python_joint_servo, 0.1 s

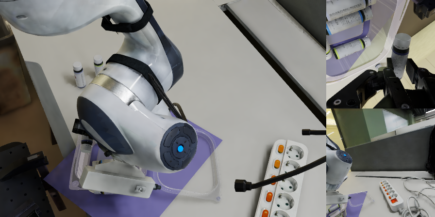R joints 25 10 -17 -156 73 124 -119, 293 189 119, -20 72 -66, -80 27 54, 22. Camera 185 -363 864, 28 56 -78, 90 -45 0
arm.servo_j([0.431, 0.175, -0.292, -2.720, 1.280, 2.163, -2.069])
arm.gripper.move(0.022)

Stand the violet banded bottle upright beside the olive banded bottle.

arm.servo_j([0.441, 0.182, -0.286, -2.702, 1.270, 2.159, -2.002])
arm.gripper.move(0.000)
